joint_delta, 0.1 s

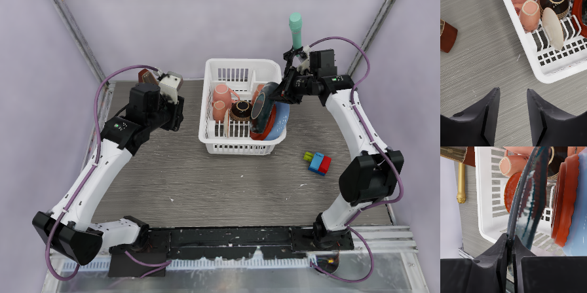R joints 7 95 94 -42 -28 34, 409 -149 272, 57 56 -61, 1 -74 -67, 6. L joints -25 70 76 -39 -2 2, 321 161 298, 77 -33 -55, -42 -91 -4, 33. Camera -176 16 958, 50 1 -87, -1 -100 -2

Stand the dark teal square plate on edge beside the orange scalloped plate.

R504489486530499492494 L504510477471514488499
